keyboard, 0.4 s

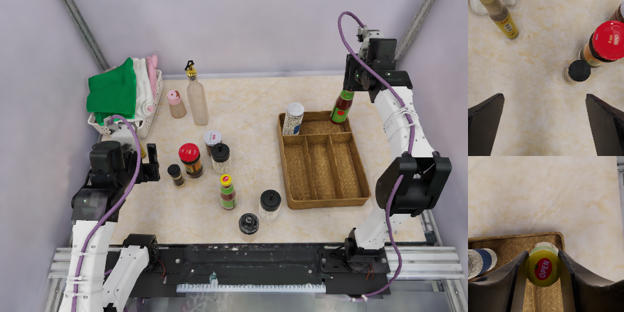R 336 695 656, 3 60 80, 100 0 -4, 31. L -290 722 394, 0 58 82, 100 1 0, 88. Camera 952, -3 87 50, 100 4 0

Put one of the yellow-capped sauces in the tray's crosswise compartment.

R> d3 f52 s2 e1 x31
